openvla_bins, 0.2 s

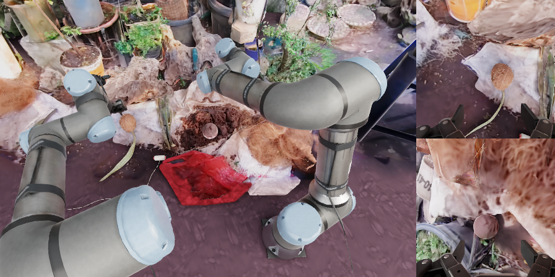R 207 -226 1127, 47 36 80, -88 24 41, 87. L -384 -85 928, -14 21 97, 93 -32 20, 87. Camera 942, -1 -56 -83

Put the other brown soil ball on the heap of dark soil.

129 128 128 128 128 128 255 128 128 128 128 128 128 255
